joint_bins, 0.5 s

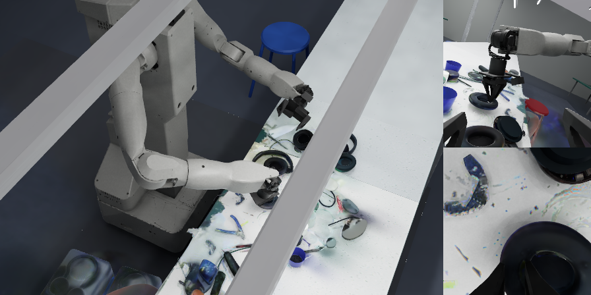R joints -70 -49 90 82 2 24 79, 589 -238 37, -23 13 -97, 56 83 -1, 17. L joints 18 31 -23 -89 53 24 66, 570 76 187, 5 -98 17, -91 2 42, 89. Torso joints -380. Base. Camera 1025 -1424 1813, -30 58 -76, 89 45 0

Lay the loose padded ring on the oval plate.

112 106 117 174 110 48 139 32 128 128 128 128 128 128 128 255 128 128 128 128
